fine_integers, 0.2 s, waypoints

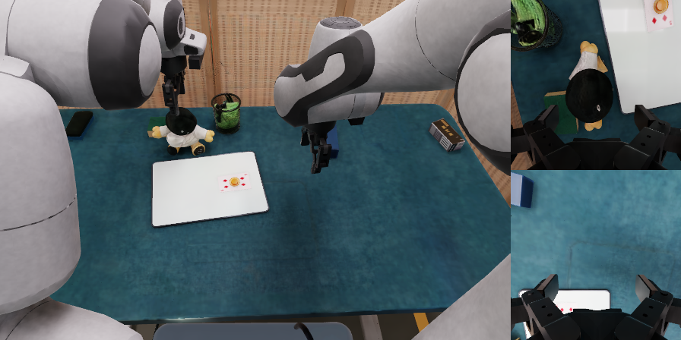R 481 -125 165, 1 1 -100, -98 -18 -2, 85. L 656 213 180, 1 0 -100, -100 3 -1, 85. Camera -111 13 769, 67 -1 -74, 1 -100 2
48141,-12495,16480,-24035,19933,-22,8484,65646,21346,18016,-21907,22485,-88,8459

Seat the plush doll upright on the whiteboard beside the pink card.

46190,-16520,18480,-24249,19951,152,8500,65846,21349,18016,-21933,22490,-52,8500
